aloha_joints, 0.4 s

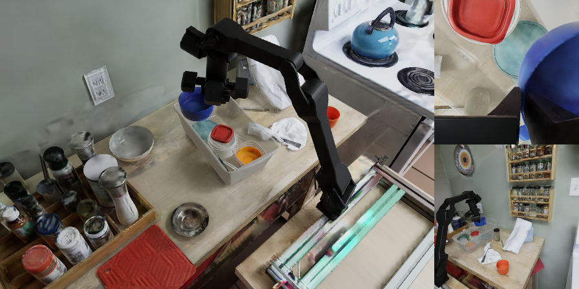R joints 14 120 122 -84 5 -121, 420 89 178, 17 -6 -98, 70 71 8, 1. Camera -147 556 815, 50 -43 -75, -64 -77 0
[0.248, 2.087, 2.121, -1.458, 0.095, -2.112, 0.02]

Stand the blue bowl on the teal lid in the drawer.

[0.172, 2.185, 2.128, -1.450, 0.081, -2.187, 0.00]
